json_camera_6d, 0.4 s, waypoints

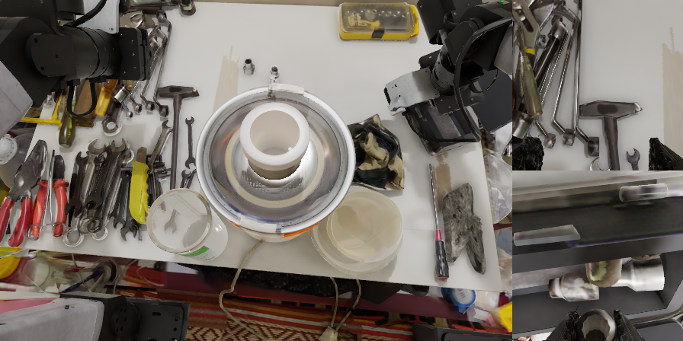R 342 -143 600, 37 5 93, -26 -95 16, 20. L -195 -183 511, 9 -33 94, 99 7 -8, 56. Camera 600, -4 -33 -94
{"right": {"position": [0.342, -0.143, 0.600], "rotation": [-0.889, 0.303, 0.343, -0.263, -0.952, 0.159], "gripper": 0.020}, "left": {"position": [-0.195, -0.183, 0.511], "rotation": [0.040, -0.941, -0.337, 0.995, 0.069, -0.075], "gripper": 0.056}}

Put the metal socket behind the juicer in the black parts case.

{"right": {"position": [0.344, -0.128, 0.620], "rotation": [-0.896, 0.313, 0.314, -0.258, -0.944, 0.206], "gripper": 0.014}, "left": {"position": [-0.195, -0.183, 0.511], "rotation": [0.040, -0.941, -0.337, 0.995, 0.070, -0.075], "gripper": 0.056}}
